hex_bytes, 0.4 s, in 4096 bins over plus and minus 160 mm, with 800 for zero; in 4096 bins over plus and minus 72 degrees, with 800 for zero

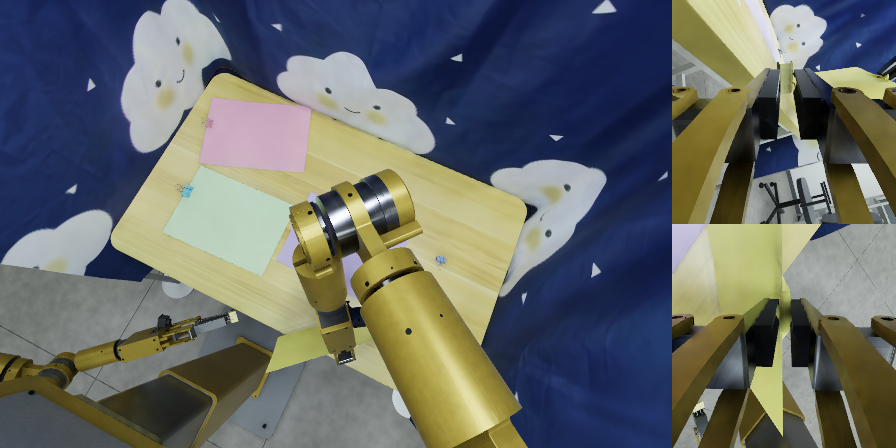R 17 653 -70, 10 93 -36, 24 -38 -89, 9. L -277 863 -28, 96 0 28, 9 -94 -33, 10. Camera 893, 1 97 24, 100 -1 0

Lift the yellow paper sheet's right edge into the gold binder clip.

79E53D7D18827FD800F91800800800800800800F1E
